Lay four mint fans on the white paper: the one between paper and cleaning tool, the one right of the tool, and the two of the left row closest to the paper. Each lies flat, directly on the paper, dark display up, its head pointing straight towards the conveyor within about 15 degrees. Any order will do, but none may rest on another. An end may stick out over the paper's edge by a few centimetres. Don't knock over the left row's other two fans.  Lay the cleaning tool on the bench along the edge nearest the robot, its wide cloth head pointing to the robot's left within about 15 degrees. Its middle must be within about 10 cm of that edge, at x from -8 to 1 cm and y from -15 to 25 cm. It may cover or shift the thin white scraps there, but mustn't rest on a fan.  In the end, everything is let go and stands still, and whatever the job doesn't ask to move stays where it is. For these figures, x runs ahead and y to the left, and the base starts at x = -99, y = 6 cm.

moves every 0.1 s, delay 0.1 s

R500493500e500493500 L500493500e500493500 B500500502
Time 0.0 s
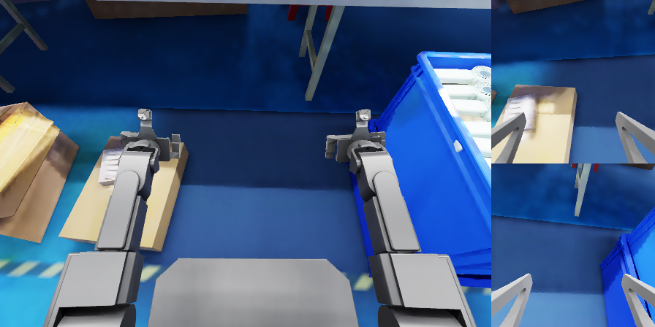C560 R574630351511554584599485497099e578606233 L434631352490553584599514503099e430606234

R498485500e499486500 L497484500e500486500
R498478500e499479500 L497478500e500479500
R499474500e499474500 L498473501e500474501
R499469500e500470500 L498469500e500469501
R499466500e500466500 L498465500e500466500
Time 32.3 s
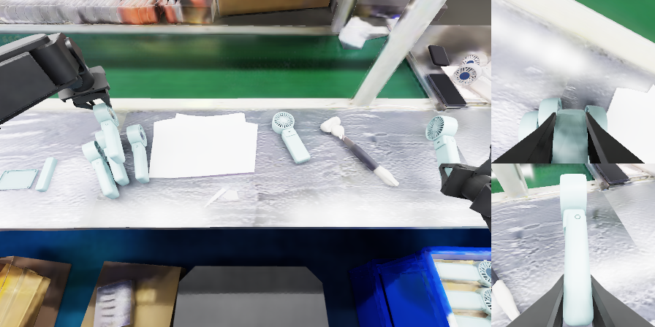C560 R623617317519558579597499477023e626572206 L404609359492598518591500542031e386540282

R501494499 L498492503
R502494499 L497492504
R502494499 L497492504
R502494499 L497492504
R501494500 L498493503
R500496500 L498495502
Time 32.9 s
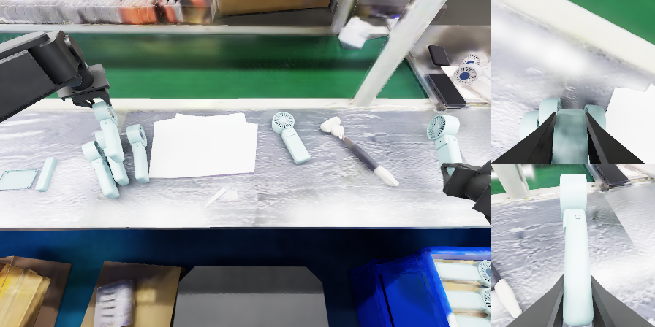C560 R623616317519558579597499477023e626571205 L404608360492598518591500541031e385539282

L499497500
L500498500
L501498501
hold
hold
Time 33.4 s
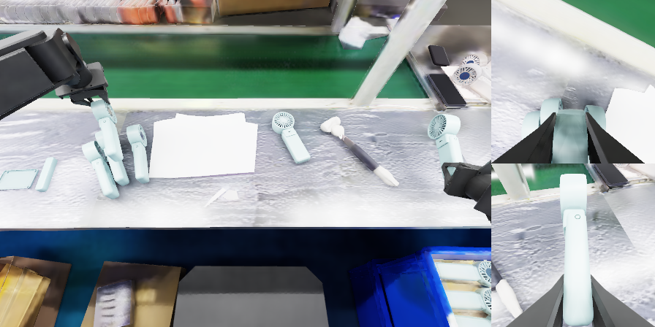C560 R623615317519557580597499478023e626571205 L403607360491598519591500541031e385539282

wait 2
R494499502501499498490 L511499501500502497490
R488499505501498496490 L521499502501503494490
R472500509502496493490 L542498503503505487490
R460499513503495491490 L559499504504508483490
R446496519504493490490 L574502503503511480490
R438499520504492488490 L580504502503511479490
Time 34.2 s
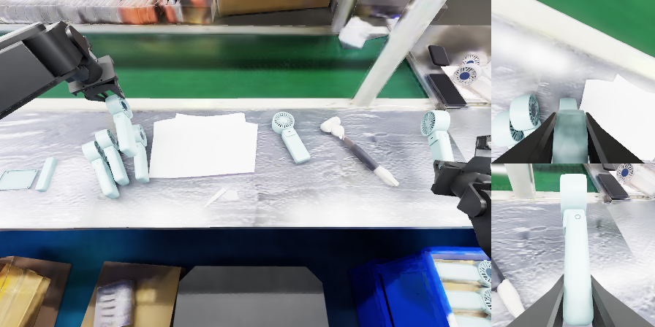C560 R616614319525552581597483481023e625574209 L418604362509597523592483534031e386542283

R435499521505491488490 L577503503504510479490
R435499521504492488490 L576503503504510478490
R437499520504492488490 L573508502503510479490
R437500521504492488490 L573511501503510479490
R441502520503493486490 L570516502502508479490
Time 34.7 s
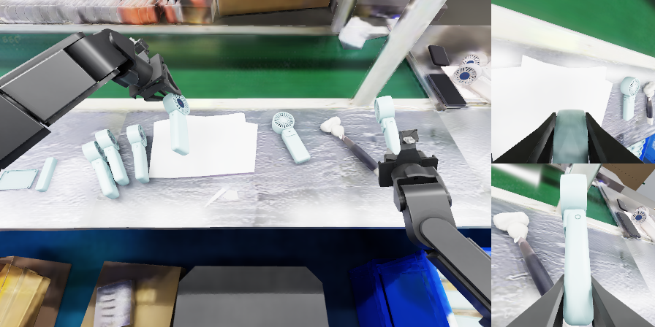C560 R588612328526539588590457492023e615586222 L457604364548584525585448512031e395553286

R441504521503493487490 L565521503500507479490
R441503521503493486490 L563524504500506479490
R441503521503493486490 L563525505500506480490
R440503521503493486490 L552528503499504484490
R441502521502493485490 L540530503498502487490
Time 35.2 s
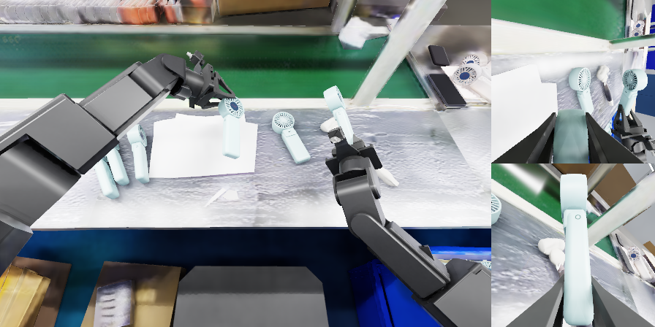C560 R562611336525525594574433498023e602596235 L492609366578559519561421492031e412567291

R441502521502493485490 L522531501497500491490
R442499521504493485490 L509534501495498496490
R448500519503494488490 L502535500496498498490
R454500516502495490490 L501535499497498499490
R467499513502496492490 L502535497496498500490
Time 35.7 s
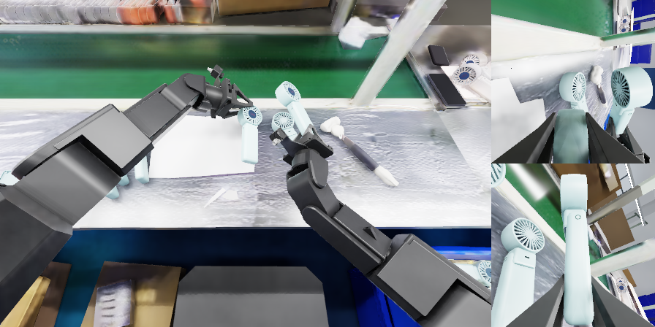C560 R538612344520515597554416502023e588600248 L502619367585550516552415489031e424572294

R474498510501497495490 L501533495496498500490
R484497507501498497490 L500523496497498500490
R488496505 L499516495496498500490
R490496505 L500510495497499500490
R490496505 L502509495
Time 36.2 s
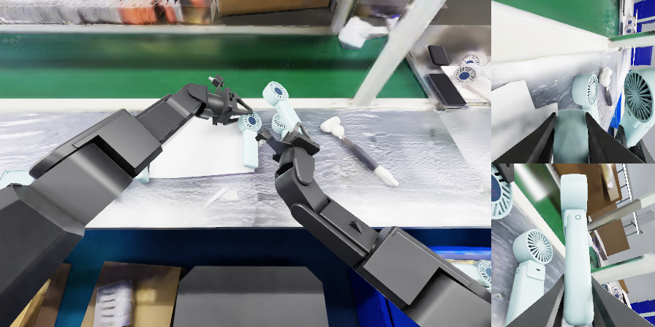C560 R533613346518513597549413503023e584601251 L502625368585550517552415491031e428574294

R491496505 L502508496
R490495505 L502508496
R492495503 L501507496
R495497501 L501505497
hold
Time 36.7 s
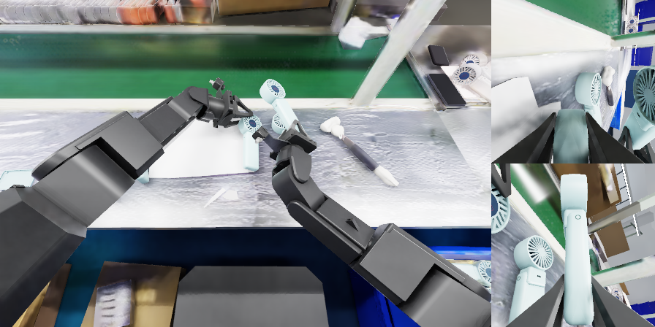C560 R531612347517512598549413503023e583601253 L502627367585550516552415493031e429574294

hold
hold
hold
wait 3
L499500500500500500520
L499500500500500500520
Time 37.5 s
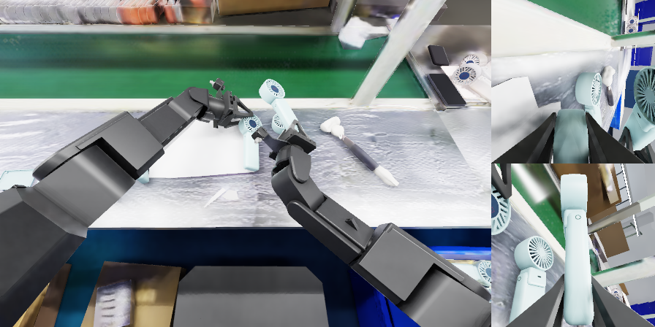C560 R530612347517512598549413503023e583601253 L502628367585550516552415493031e429574294

L499499500500499500518
L499497501
L495492507
L489488514
L485479517
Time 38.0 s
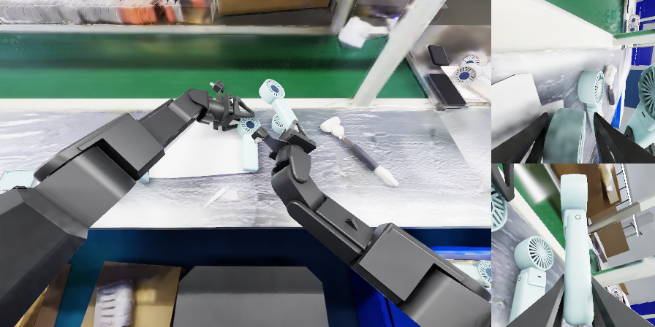C560 R530612347517512598549413503023e583601253 L502629366585550515552415493049e429574294

L486467520
L494447511505495498500
L497434504507490498500
L512438488512487496507
L525457475513482496507
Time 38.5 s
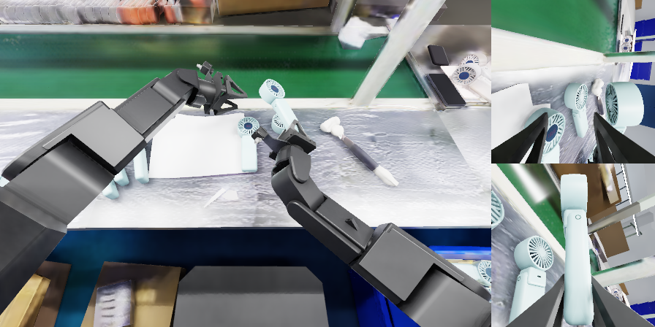C560 R530612347517512598549413503023e583601253 L496613372581551530553416500051e421573292

L531470467511484496507
L529469471511487496500
L519468484509490496500
L516472489507494496500
L508483494504497498500
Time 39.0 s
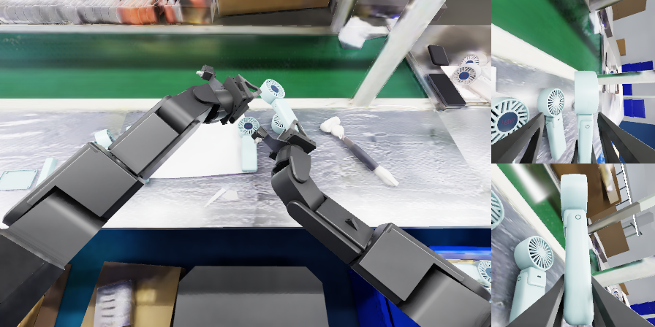C560 R530612347517512598549413503023e583601253 L505603362569542559550413504058e418583280

L504490496
L500492500
L500493501
L500492501
L500493500
L501493500
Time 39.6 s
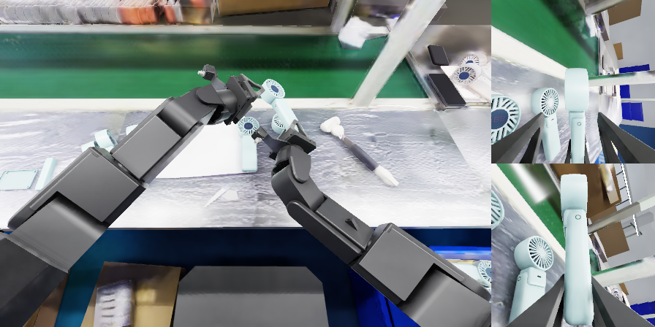C560 R530612347517512598549413503023e583601253 L506601361569541560549413503058e419585279

L500496500
L499498501
L499498501
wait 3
L505501506
L510504511
L516510516
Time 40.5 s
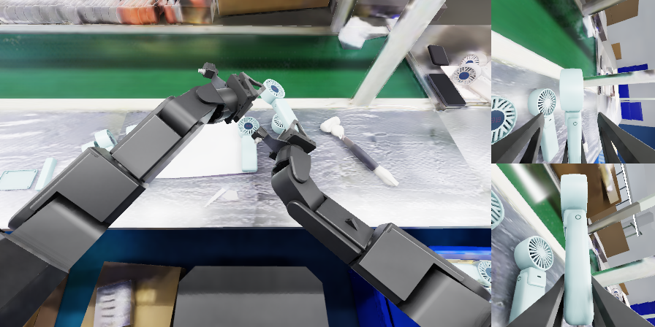C560 R530612347517512598549413503023e583601253 L508600362569539561548412502058e420585279

L516512521
L515514520498499502496
L514515517498499502495
L512514514498499502493
L510513512
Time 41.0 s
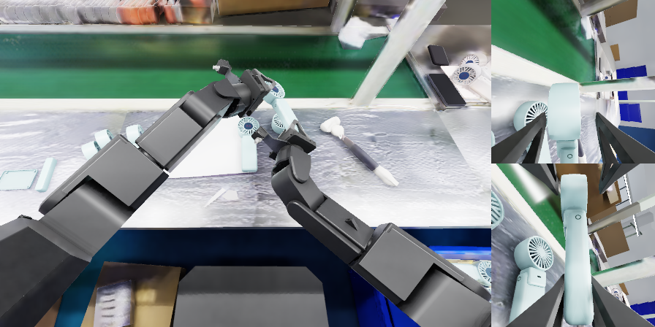C560 R530612347517512598549413503023e583601253 L515603369569539561547412502053e428584284

L506509508
L502506504
L499504503499500501460
L500503503500500501460
L499503503500500501466
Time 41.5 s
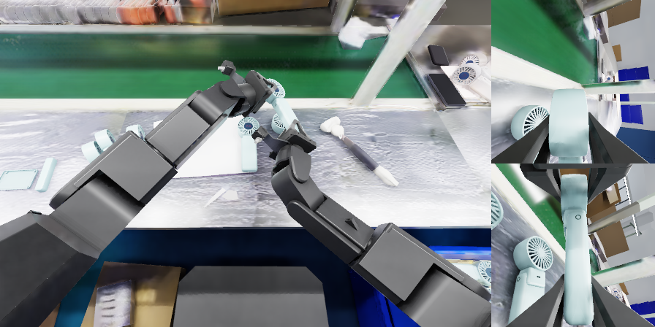C560 R530611347517512598549413502023e583601253 L517605371568540561548412503033e432584286

L500502502500500501470
L500501502499500501470
L500501501499500501470
hold
hold
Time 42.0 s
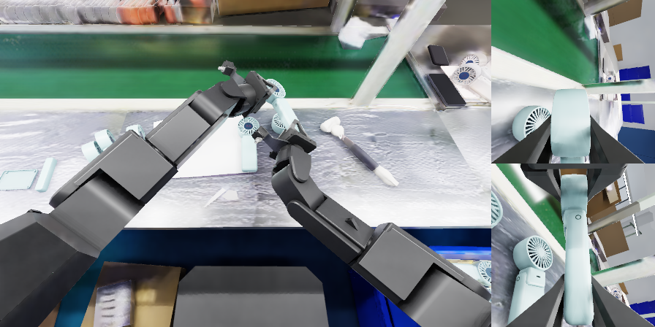C560 R531612347518512598549413502023e583601253 L517606371568540561549413503031e432584286

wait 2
R500501499500500500538
R500501498500500500538
R501501498499501500532
R501501498499501500511 L502496499
R505503491 L502496499
R509505483 L502496499
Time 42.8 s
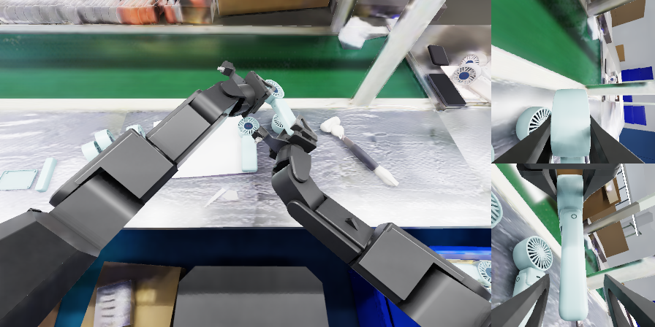C560 R531611347517512598549413502059e584601252 L517607372567542561550413504031e431583287

R521510469497499502500 L493499496500504500490
R533514460495499503500 L484501493499507501490
R546509472489499508500 L461506490496511503490
R546501487483498514500 L445508487495515504490
R546482500486498515500 L434508487496517505490
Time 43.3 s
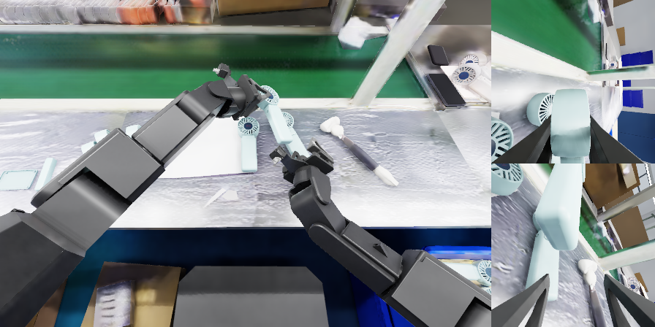C560 R540619334512529595559421516059e595599241 L510609367576544548550413500031e424581286

R544480502487497515500 L432510485495519505490
R543483502486497514500 L440518490494514506490
R545483503486498514500 L448524494494509506490
R546480506487498514500 L468526495496506503490
R547480507487498513500 L481526498497502502490
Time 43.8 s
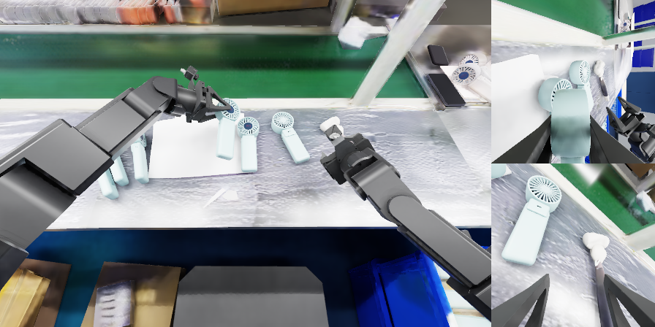C560 R558617333492559580578454542059e615585238 L485614360583551520554417489031e408572284

R549482508487499512500 L489528499497500502490
R550485508486499512500 L496529499
R549490508486500510500 L500529498
R549493508487501508500 L499528496497499501490
R537495507491501506500 L496520497497499501490
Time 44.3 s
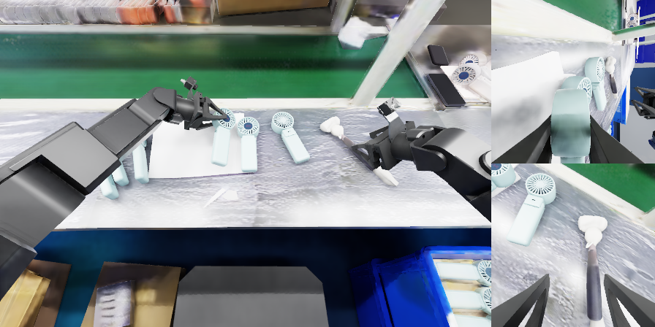C560 R573612333466573560582492556059e630569238 L483623361584552518554417488031e411573285

R531496507495502502500 L495513496
R519496504497502501500 L496509495
R514496504 L498507495
R511495504 L498507495
R510495503 L498507495
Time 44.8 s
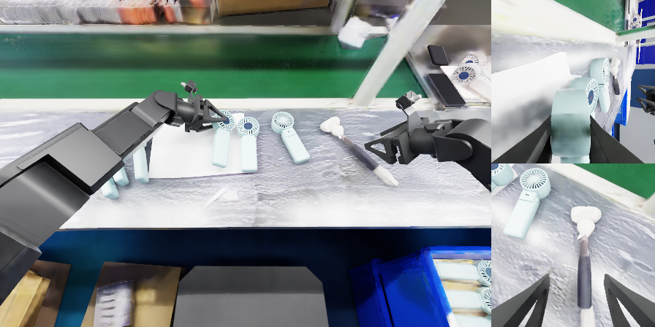C560 R580612333462575554582500557059e632564239 L483626361583552518555417489031e412574286

R510494503 L498507495
R509494503 L498505497
R508495503 L498502499
R504497502
R502499500
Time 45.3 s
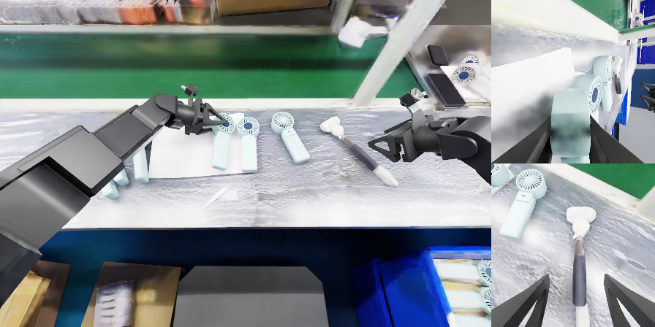C560 R582611334464575555583500556059e633563239 L482628360583553518555417491031e412574285

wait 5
L499499500500500500522
L499499500500500500522
L499498500500500500519
L499498500
L493493500
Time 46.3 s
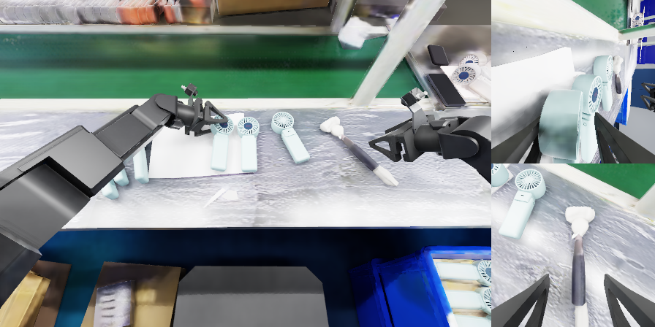C560 R582611334464575555583500556059e633563238 L482628360583553517555417491051e412574285

L486489500
L479483500501499501500
L479477499502499502500
L483463494504497506500
L485453490504494511500
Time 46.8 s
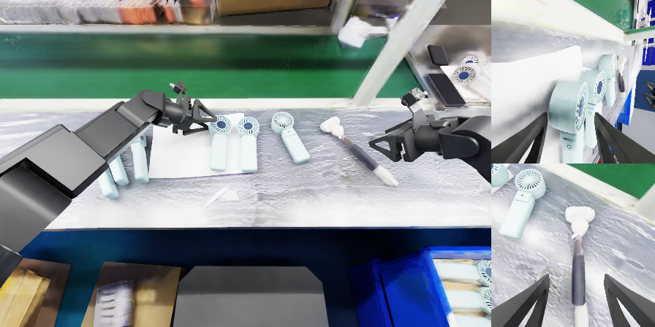C560 R582611334464575555583500556059e633563238 L473625359579558519560420495051e405571282

L484443481507495516500
L484440478508494519500
L480451476508494520500
L476462479509495521500
L469481476507494521500
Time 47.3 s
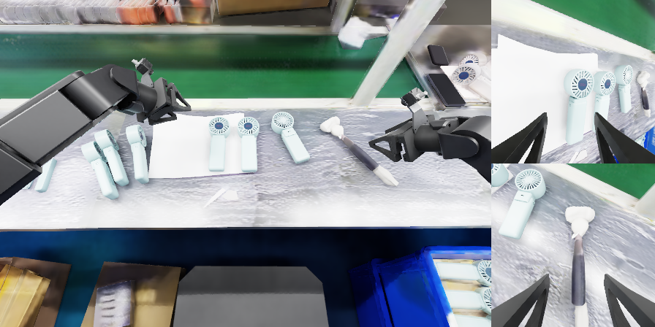C560 R582611334464575555583500556059e633563238 L456607352548580536584447506051e388559274

L464490476506493521500
L462493476505492522500
L463494476504491522500
L469492479504493519505
L472492483504494517505
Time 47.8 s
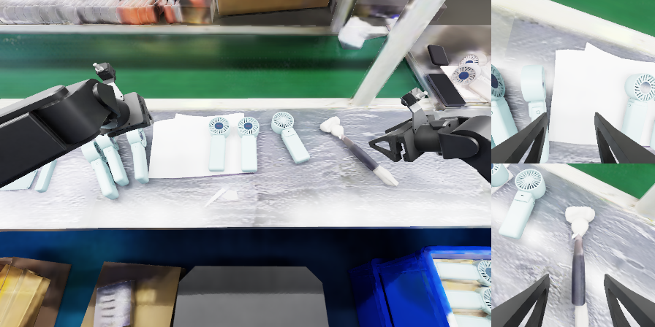C560 R582611334464575555583500556059e633563239 L433606341503588548596485522052e381551269

L480493488503496512500
L489494492502499507500
L496492498502500504500
L500493500
L503492502
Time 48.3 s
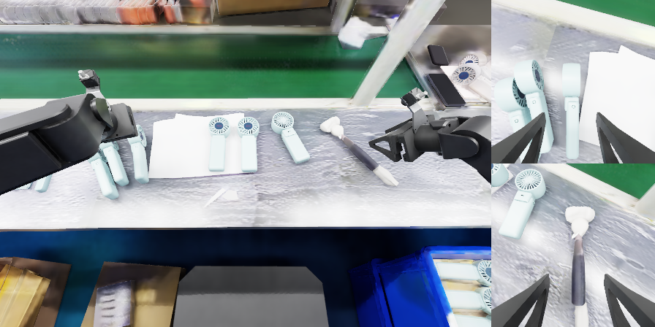C560 R582611334464575555583500556059e633563239 L423606337484586549596500529055e379548269

L503493502
L503493501
L503493502
L502495501
L500497500
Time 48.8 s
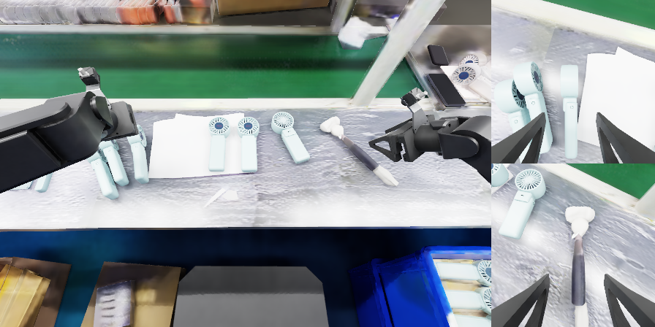C560 R582611334464575555583500556059e633563239 L424605337485585550596500528055e379547269

hold
hold
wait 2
R498507504 L498506507
R497514508 L496513513
R494527514500501500500 L489526522
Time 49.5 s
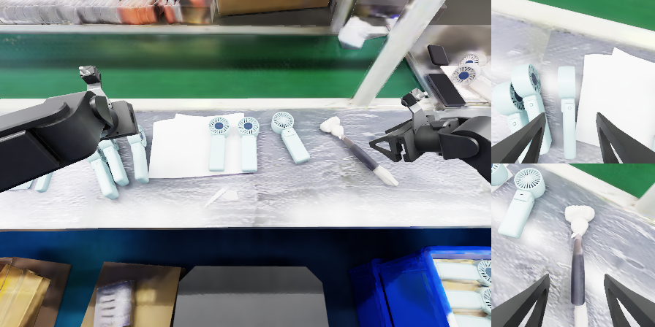C560 R583612335465576555583499555059e632564239 L424605338486584552597500526055e379547270

R486536518 L487537529
R484537513498501502496 L488541522497497499500
R490532508 L487540513497496500500
R495526505 L489535505497496500500
R495525504 L495534501497497499500
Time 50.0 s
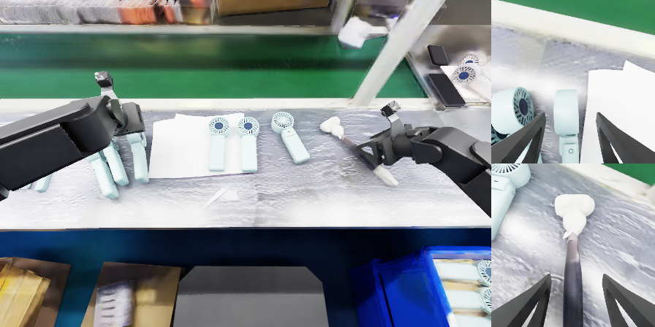C560 R582626340466576555584499554056e627571244 L421617350486584553597500525055e383553272

R493523502 L498531498497498499500
R491520501 L497529496497498499500
R492512501 L498520496498498499500
R491506501 L498513496498497499500
R491502502 L500509497498498499500
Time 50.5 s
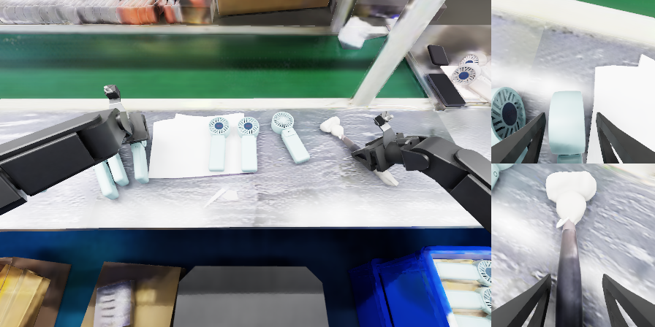C560 R582634340466576555585499553056e625573245 L420626350486584552597500526055e385557272

R491501502 L500508497
R491502502 L499508497
R491502502 L500508497
R493500501 L500507497
R496500501 L501504498
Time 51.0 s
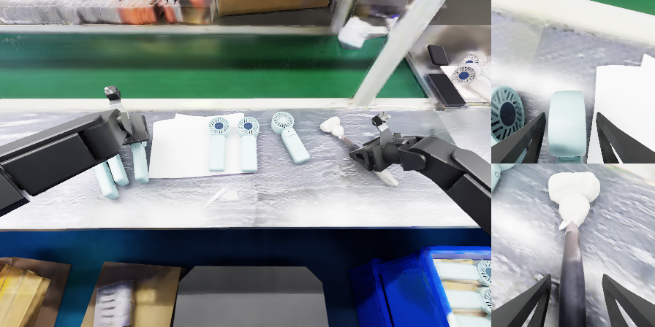C560 R581634341465576555584500554056e624574245 L420627350486584552596500527055e386558272

hold
hold
hold
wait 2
R500499500500500500460 L500500500500500500460
R500499500500500500460 L500500500500500500460
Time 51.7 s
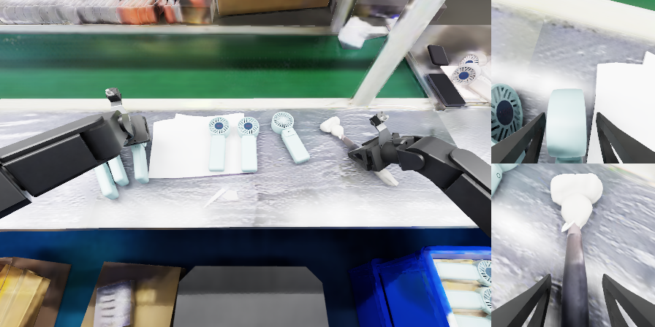C560 R580634341465576555584500554048e624574246 L420628350486585551596500527048e386558272

R500499500500500500460 L500499500500500500460
R500499500500500500475 L500499500500500500470
R500499500500500500475 L500499500500500500470
R500499500500500500475 L500499500500500500470
R500490500 L500488500
R500480500 L500478500
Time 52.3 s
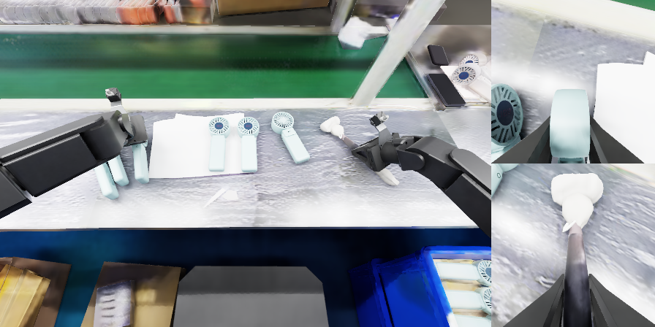C560 R580634341465576555584500554026e624574246 L420628349485585550596500528031e386558272

R501464500 L502458501
R501450501 L501438506503502500490
R505452503504500499490 L501440509505503501490
R504462503504499499490 L502455507505503501490
R500478501 L504477501502502500490
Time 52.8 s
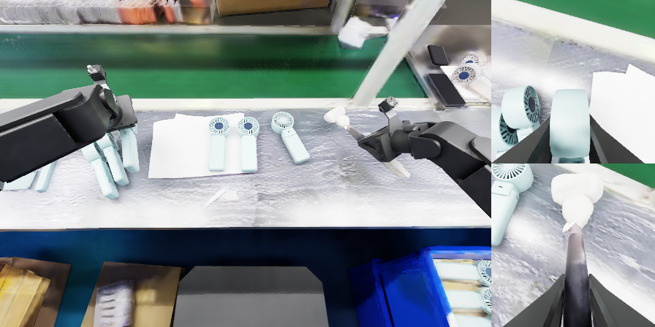C560 R579622340466577553584500554026e627571245 L419611350485586549596500529031e382550273

R502486502 L502488500
R505490501 L501490502
R506490502 L500490502
R505490501 L500490502
R506490502 L500490502
R504492501 L499492502
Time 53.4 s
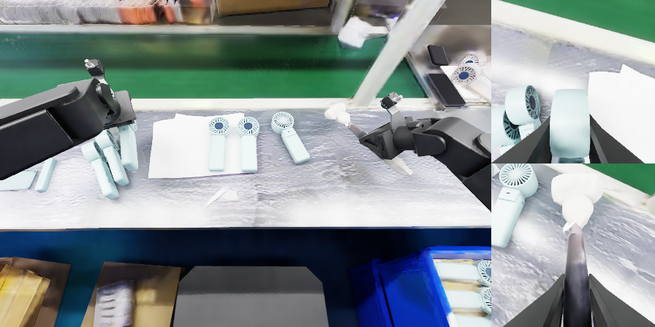C560 R579619340465577554584500554026e627570244 L420609349486586550596499528031e382548273

R501495501 L499495501
R499497500 L500497501
R500497500 L500498501
L500498501
hold
